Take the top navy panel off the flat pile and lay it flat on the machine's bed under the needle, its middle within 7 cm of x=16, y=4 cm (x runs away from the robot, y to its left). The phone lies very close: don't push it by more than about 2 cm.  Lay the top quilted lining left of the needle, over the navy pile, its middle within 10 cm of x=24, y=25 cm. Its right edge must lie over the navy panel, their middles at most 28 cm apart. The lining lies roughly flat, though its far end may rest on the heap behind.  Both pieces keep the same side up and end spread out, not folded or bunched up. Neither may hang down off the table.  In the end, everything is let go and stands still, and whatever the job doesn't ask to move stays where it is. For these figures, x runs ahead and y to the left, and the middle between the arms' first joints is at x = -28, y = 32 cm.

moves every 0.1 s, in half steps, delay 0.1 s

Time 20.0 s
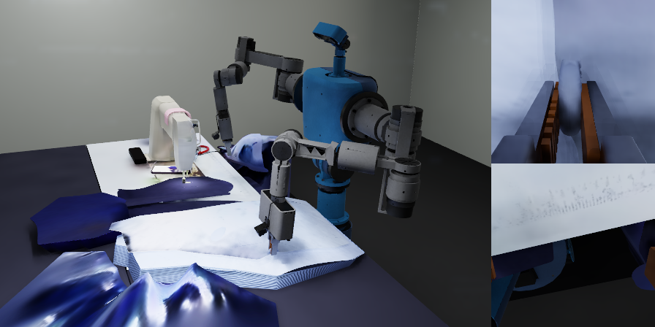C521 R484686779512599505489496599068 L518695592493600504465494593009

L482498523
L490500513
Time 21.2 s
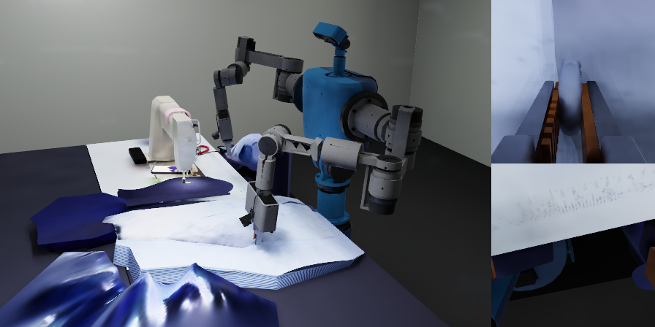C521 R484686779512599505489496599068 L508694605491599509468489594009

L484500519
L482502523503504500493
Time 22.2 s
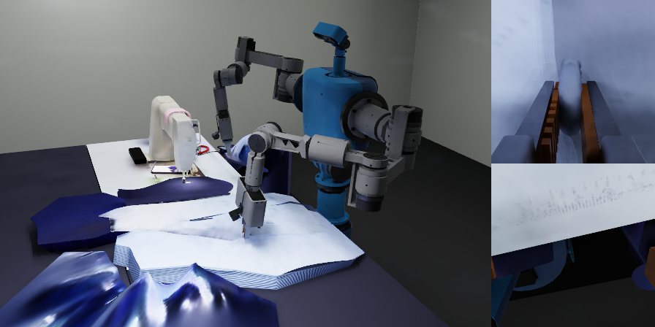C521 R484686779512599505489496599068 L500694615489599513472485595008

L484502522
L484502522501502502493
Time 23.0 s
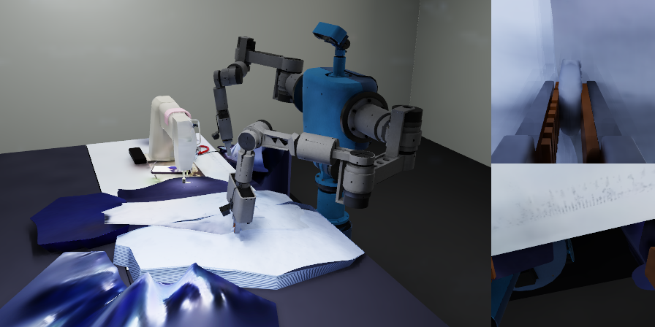C521 R484686779512599505489496599068 L493695624488598516473481595008

L484500519501500502493
L482500523
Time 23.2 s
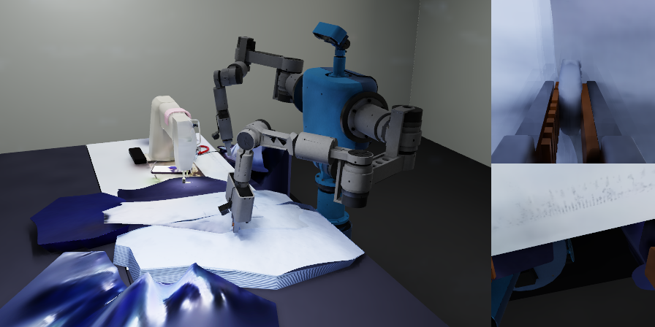C521 R484686779512599505489496599068 L492695626488598516474481595008

L482500523503500500493
L484502522
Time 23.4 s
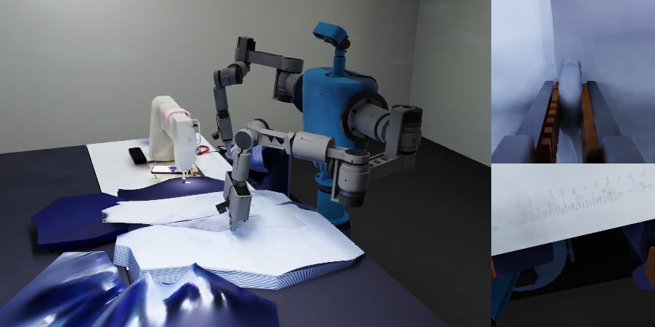C521 R484686779512599505489496599068 L491695627488598517474481595008

L484502522504500502493
L482500523
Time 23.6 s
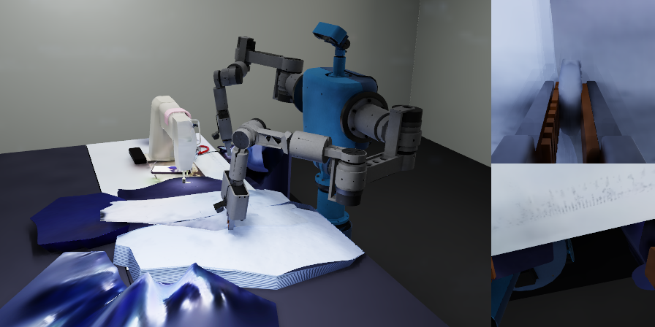C521 R484686779512599505489496599068 L488695630487598518474479594008

L482500523
L491500514
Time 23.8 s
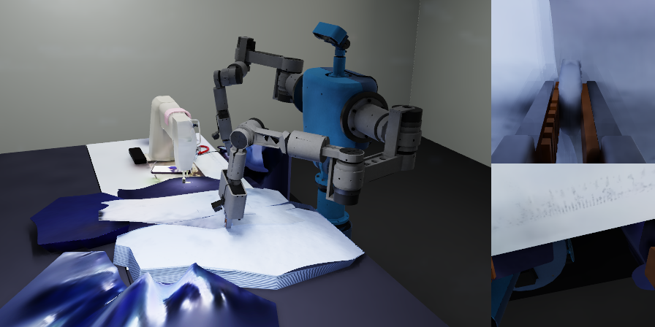C521 R484686779512599505489496599068 L486695633487597519474478594008

L491500514503500500493
L484502519
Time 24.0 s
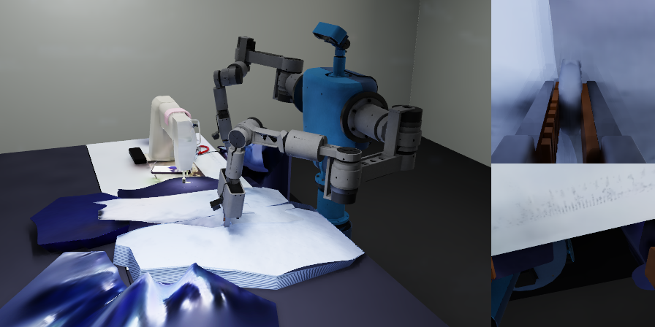C521 R484686779512599505489496599068 L485695634487597520474478594008

L484502522503500500493
L484500522
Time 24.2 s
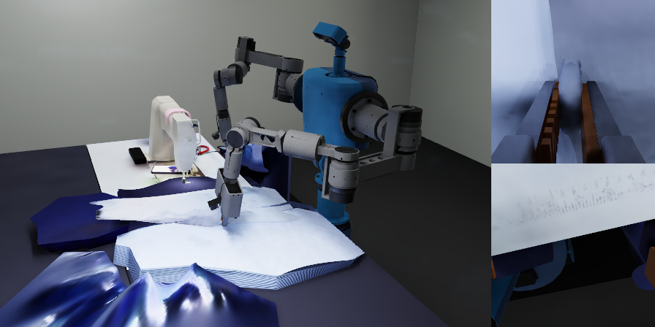C521 R484686779512599505489496599068 L484695636487597521474477594008

L482500523501502502493
L483500525504502502493
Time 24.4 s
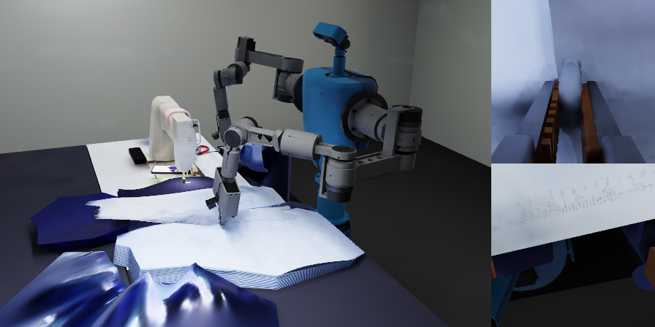C521 R484686779512599505489496599068 L482695639486597521474476593008

L485500524
L484502522
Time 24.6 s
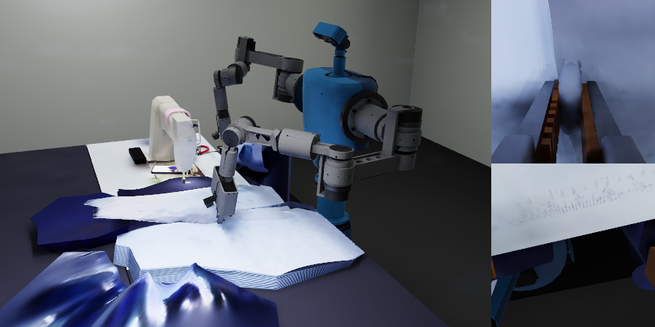C521 R484686779512599505489496599068 L480695641486596523474474593008

L489502516
L489500516503500500493
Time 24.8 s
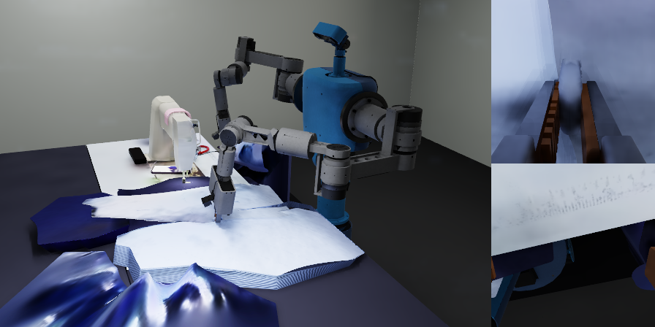C521 R484686779512599505489496599068 L478695643486596523475474593008

L484500519
L484502522501500502493
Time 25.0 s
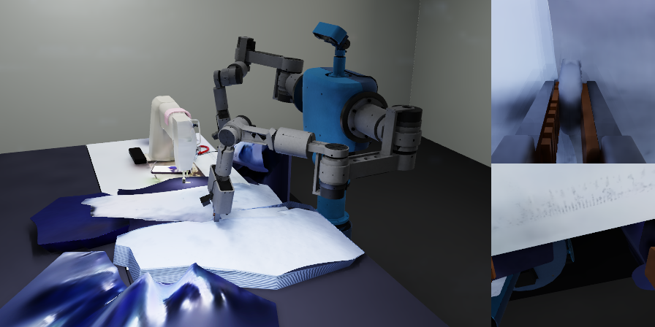C521 R484686779512599505489496599068 L477695645486596524474473593008

L485502524502500503493
L484502522
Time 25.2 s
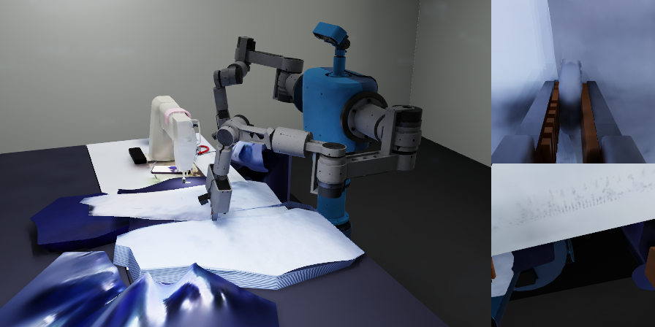C521 R484686779512599505489496599068 L475695647485596525475472593008

L483502520503500500493
L484502522
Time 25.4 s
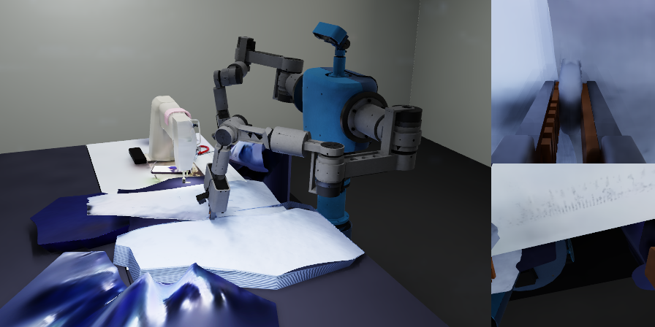C521 R484686779512599505489496599068 L474695649484596525475472592008

L487502520
L490502517503500500493
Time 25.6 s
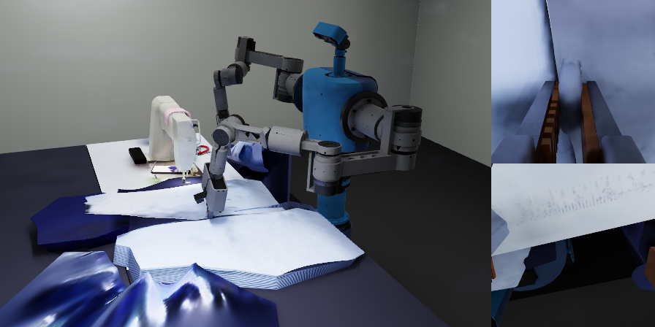C521 R484686779512599505489496599068 L472696651484595526475471592008

L494500509503500500523
L498500501500500500523
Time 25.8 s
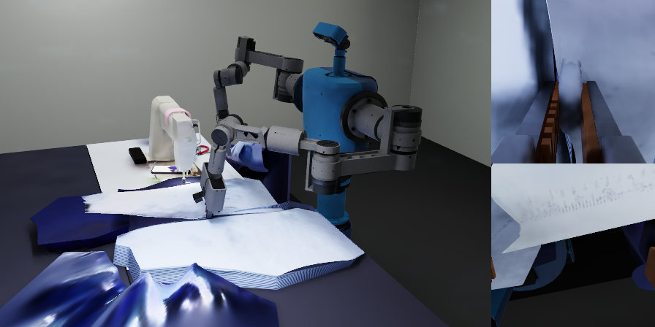C521 R484686779512599505489496599068 L471696653484595527475470592016

L500500500500500500507
hold
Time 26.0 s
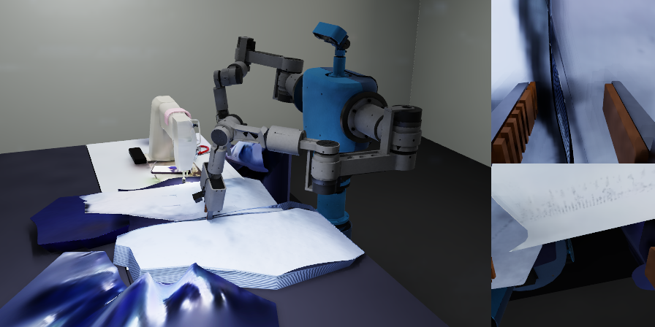C521 R484686779512599505489496599068 L471696653484595527475470592031

hold
hold
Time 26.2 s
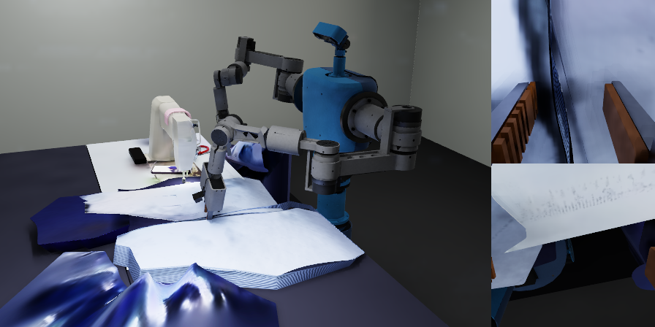C521 R484686779512599505489496599068 L471696653484595527475470592031

L500488500500500500520
L500476497500500500521
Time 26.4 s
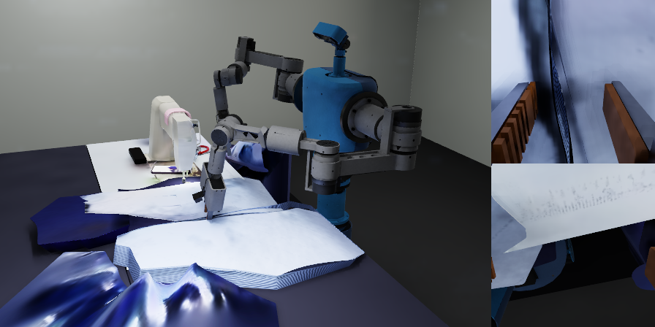C521 R484686779512599505489496599068 L471695653484595527475470592039

L500472497
L500474497
